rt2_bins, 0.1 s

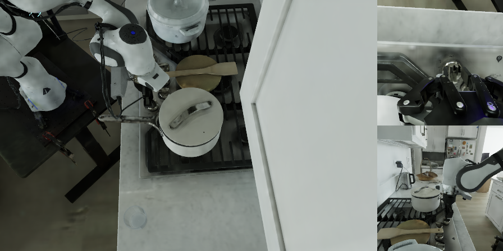R 462 212 53, -1 0 -100, -74 68 1, 30. Camera 961 -126 983, -31 34 -89, 75 66 -1

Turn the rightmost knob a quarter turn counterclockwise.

0 128 128 128 128 128 128 169
